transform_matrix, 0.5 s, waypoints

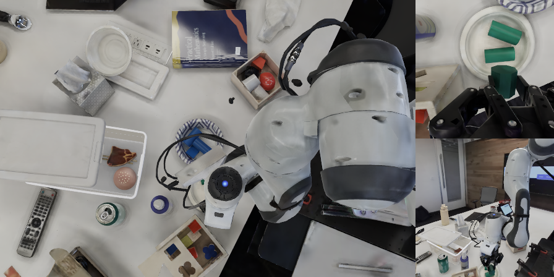R 344 176 104, -1 0 -100, -55 -83 0, 37. Camera 355 257 1264, 7 -19 -98, -93 -38 0
matrix: 0.832 -0.555 -0.008 0.344 -0.555 -0.832 0.002 0.176 -0.008 0.002 -1.000 0.104; gripper: 0.037

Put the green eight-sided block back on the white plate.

matrix: 0.598 -0.801 -0.006 0.357 -0.801 -0.598 0.005 0.179 -0.007 0.002 -1.000 0.104; gripper: 0.001
